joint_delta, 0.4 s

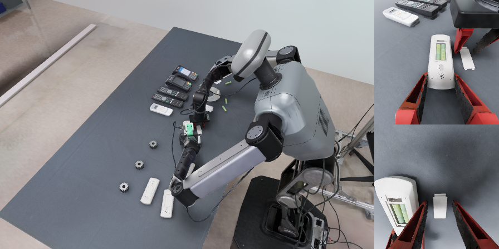R joints 13 161 -70 -30 -90 151, 347 -64 13, 0 0 -100, -86 -52 0, 41. L joints 1 144 -63 72 39 -37, 369 24 14, 37 -67 -64, -88 -48 0, 49. Camera 25 835 1167, 26 -59 -76, -91 -40 0

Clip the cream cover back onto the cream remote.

R500500500500500495478 L501498501502504497457
